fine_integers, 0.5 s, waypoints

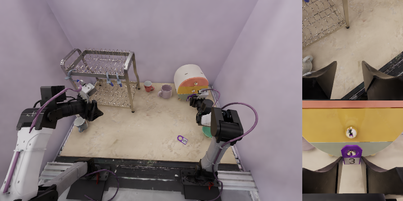R 508 -340 107, 99 10 -11, 10 -99 0, 39. L 238 244 307, 66 -47 -58, -58 -81 1, 55. Camera -91 -47 801, 63 4 -78, 4 -100 -1
50774,-34031,10668,-22859,-1107,-20490,3893,23823,24378,30706,24484,-7789,12507,5540

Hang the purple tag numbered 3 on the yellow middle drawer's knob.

51804,-33919,13077,-22018,-1074,-21358,2784,23815,24365,30723,24479,-7796,12509,5524
